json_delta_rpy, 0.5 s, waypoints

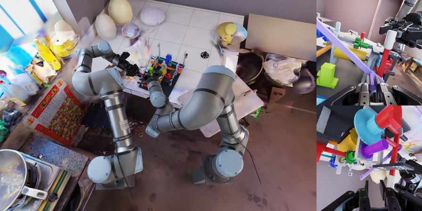R 593 57 175, 91 14 -39, -20 97 -12, 27. L 652 136 81, -51 -82 -27, -86 44 26, 15. Camera -122 18 1068, 47 0 -89, -4 -100 -2

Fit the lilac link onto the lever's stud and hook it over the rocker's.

{"right": {"position": {"x": 0.0, "y": -0.1, "z": 0.0}, "grip": 0.31}, "left": {"position": {"x": 4.4, "y": -2.0, "z": -6.7}, "rotation": {"roll": 4.3, "pitch": 8.2, "yaw": 0.3}, "grip": 0.00}}
